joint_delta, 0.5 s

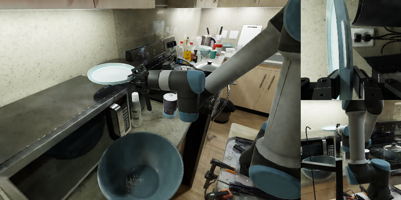R joints -187 -80 134 -224 -82 89, 576 103 274, 98 3 -18, -18 0 -98, 10. Camera 197 555 533, 45 -72 -53, -85 -53 0

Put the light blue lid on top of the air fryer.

R273569425517705459490
